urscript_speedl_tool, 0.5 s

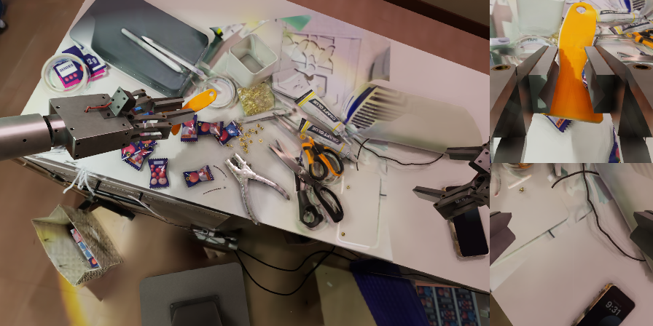R 423 472 126, -7 95 32, 65 -20 73, 83. L -36 511 235, 75 50 44, 60 -22 -77, 21. Camera 640, 15 95 26, 99 -16 0

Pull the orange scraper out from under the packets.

speedl(in_tool([0.000, 0.000, 0.000, 0.00, 0.00, 0.00]), a=5) # right
rq_move(0) # right
speedl(in_tool([0.127, 0.219, 0.062, -0.31, 0.38, -0.29]), a=5) # left
rq_move(226) # left
